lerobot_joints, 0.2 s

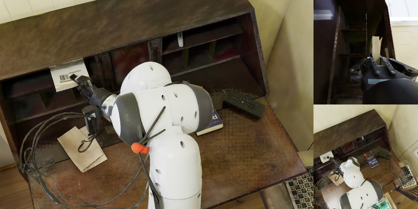R joints -19 32 18 -123 140 114 -81, 709 119 161, 85 53 3, -1 -3 100, 25. Camera -158 84 1198, 53 -17 -83, -32 -95 -1
{"j1.pos": -19.3, "j2.pos": 31.8, "j3.pos": 18.3, "j4.pos": -123.3, "j5.pos": 140.2, "j6.pos": 114.5, "j7.pos": -80.5, "grip.pos": 28}

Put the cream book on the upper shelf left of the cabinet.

{"j1.pos": -18.6, "j2.pos": 33.2, "j3.pos": 17.8, "j4.pos": -122.0, "j5.pos": 139.5, "j6.pos": 115.7, "j7.pos": -81.4, "grip.pos": 0}
